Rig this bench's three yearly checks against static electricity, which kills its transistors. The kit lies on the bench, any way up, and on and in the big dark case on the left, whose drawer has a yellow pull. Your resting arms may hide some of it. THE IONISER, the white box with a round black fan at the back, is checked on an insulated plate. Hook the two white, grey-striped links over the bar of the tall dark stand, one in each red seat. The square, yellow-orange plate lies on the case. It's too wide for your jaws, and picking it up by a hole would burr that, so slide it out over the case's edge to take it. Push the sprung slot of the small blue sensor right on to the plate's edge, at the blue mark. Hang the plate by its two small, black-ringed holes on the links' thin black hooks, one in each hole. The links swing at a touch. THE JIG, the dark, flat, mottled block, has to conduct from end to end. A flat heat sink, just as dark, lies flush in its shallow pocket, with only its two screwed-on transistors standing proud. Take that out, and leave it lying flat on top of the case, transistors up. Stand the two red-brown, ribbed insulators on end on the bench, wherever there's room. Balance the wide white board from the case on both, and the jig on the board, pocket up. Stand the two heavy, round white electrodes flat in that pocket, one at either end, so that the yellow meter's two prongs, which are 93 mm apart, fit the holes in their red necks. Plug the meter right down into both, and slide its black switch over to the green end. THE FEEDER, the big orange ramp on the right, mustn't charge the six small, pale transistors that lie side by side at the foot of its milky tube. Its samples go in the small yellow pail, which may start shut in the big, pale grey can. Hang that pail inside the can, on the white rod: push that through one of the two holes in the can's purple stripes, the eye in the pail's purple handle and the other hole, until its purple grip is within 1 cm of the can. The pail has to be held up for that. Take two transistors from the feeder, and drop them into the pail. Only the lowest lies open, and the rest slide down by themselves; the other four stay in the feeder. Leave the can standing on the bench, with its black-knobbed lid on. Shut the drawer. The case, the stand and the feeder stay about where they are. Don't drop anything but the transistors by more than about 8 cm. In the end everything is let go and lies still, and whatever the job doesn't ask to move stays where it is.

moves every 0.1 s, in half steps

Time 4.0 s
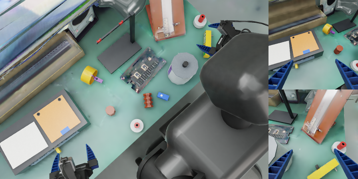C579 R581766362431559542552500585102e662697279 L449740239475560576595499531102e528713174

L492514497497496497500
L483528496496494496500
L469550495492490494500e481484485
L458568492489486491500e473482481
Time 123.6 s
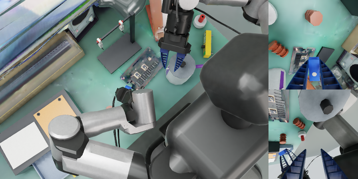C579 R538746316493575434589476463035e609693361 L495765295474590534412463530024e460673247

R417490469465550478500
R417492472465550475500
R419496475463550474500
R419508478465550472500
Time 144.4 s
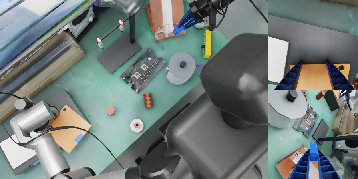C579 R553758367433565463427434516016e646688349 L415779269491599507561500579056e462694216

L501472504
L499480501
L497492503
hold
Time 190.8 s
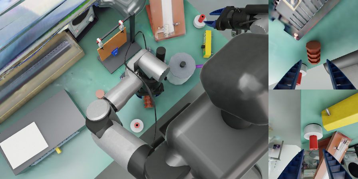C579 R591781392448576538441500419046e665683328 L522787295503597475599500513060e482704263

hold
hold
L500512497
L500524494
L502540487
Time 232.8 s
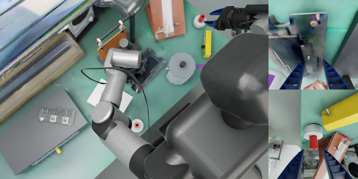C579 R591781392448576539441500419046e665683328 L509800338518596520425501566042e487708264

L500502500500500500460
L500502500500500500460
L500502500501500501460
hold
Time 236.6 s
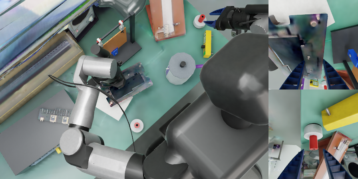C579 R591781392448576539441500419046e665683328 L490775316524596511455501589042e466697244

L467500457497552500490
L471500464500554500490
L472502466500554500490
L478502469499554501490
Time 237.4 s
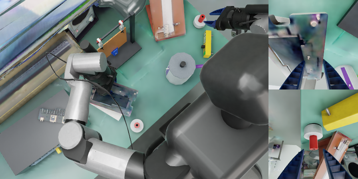C579 R591781392448576539441500419046e665683328 L483775304525596490535501594042e466693249

L501502489499538501490e509506513
L502510493500526500490
L500516494500518500490
L498524494499508501490
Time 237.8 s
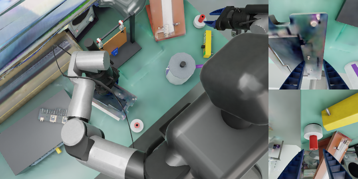C579 R591781392448576539441500419046e665683328 L483777304523596486551500586042e468695251

L499528496
L500520494
L500508494
L499504496
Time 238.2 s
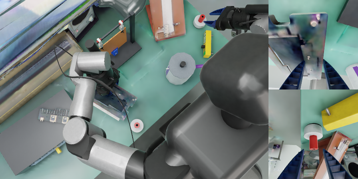C579 R591781392448576539441500419046e665683328 L483780303522596486551501586042e469696251

L499504496
L499504496
L499504496
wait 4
L500504500
L500508500
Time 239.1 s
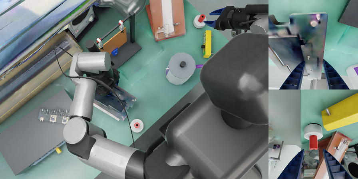C579 R591781392448576539441500419046e665683328 L483781303522596486551501586042e469696251

L501510499
L501510499
L500506500
hold
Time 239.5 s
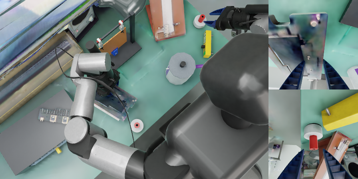C579 R591781392448576539441500419046e665683328 L484782303522596485551501586042e469697251

hold
hold
L500500500501500499516
L500500500501500499516
L500500500499500499513
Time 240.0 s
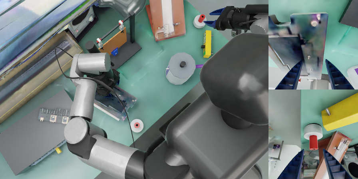C579 R591781392448576539441500419046e665683328 L483782303522596485551501586056e469697251

hold
hold
hold
hold
L499482501
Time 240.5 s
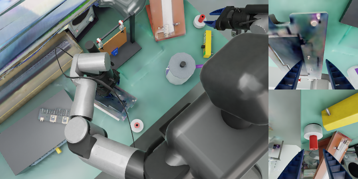C579 R591781392448576539441500419046e665683328 L484782303523596485551501586057e469696252

L497464503
L494448505
L493444504
L499458496500502500500
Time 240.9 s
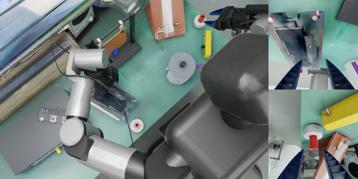C579 R591781392448576539441500419046e665683328 L483772303523596485552501586057e467693250

L508474485500504500500
L525488459500506497490
L538496437499508496490
L554502413496508496494
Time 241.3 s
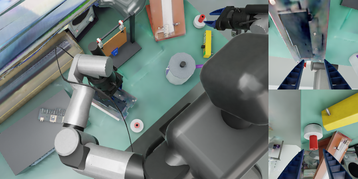C579 R591781392448576539441500419046e665683328 L489770294524596484555501583048e464692243

L564502401496510496500
L561502400495510494500
L555504409496508496500
L546512425497508497500e494496454
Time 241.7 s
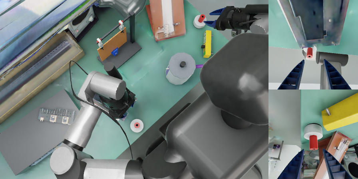C579 R591781392448576539441500419046e665683328 L501770275525595480560500580047e461693230

L537520436496508496500e498500464
L526536453497506497500
L522550462497504497500
L517542471
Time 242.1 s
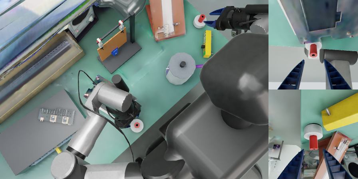C579 R591781392448576539441500419046e665683328 L506777267526594478563500577047e462695225

L513532481497502497500
L506518492
L503508495
hold
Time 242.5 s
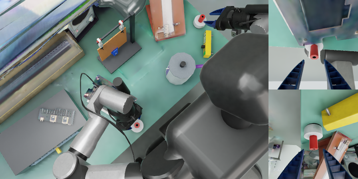C579 R591781392448576539441500419046e665684329 L507780265527593477564500577047e463697225

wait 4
R491512505 L504516496
R482524513 L509532492
R472532517 L513540488
R469534519 L515544487
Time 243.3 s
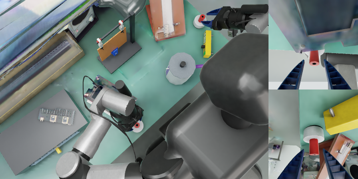C579 R588787394448576539441501419046e662688330 L509787264527594478564500577047e465699224

R475526514 L512534489
R482516510 L509522492
R490508506 L503510497
R494502502
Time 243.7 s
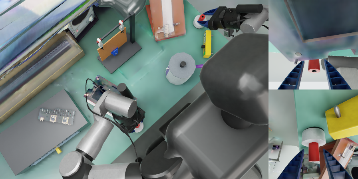C579 R585790396448576538441500419046e659691332 L510791262527593477564500577047e466702224

R496500501500500500460 L500500500500500500460
R496500501500500500460 L499500501500500500460
R496498501501500501469 L499500501500500500468
R496498501501500501476 L500500500500500500476
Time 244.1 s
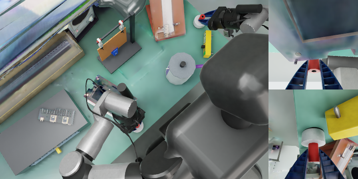C579 R585790396448576538441500419026e659692332 L510791262527593477564500577025e466702224

R496498501500500500475 L500500500500500500476
R499498501500500500475 L499500501500500500476
hold
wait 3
R499480501 L500482500
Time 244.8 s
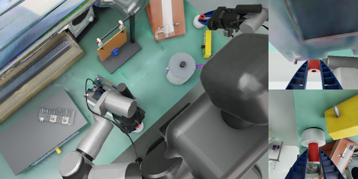C579 R585789396448577538441500419026e659691332 L510790262527593477564500577025e466701224

R499462501 L500462500
R499436496503496503490 L500430503
R501422489504494502490 L498410510
R495422467507486505490 L494404511504498502490
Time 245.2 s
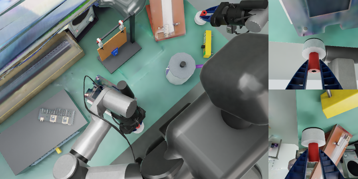C579 R584776394445575538444501417026e663683331 L510777262528593476563501577025e462695223

R489426448511478509490 L491406511505496503490
R480444438509472508490 L479414519511486509490
R470456439508472503490 L466420528515476514490
R446474441506470500490 L454440541513476512490
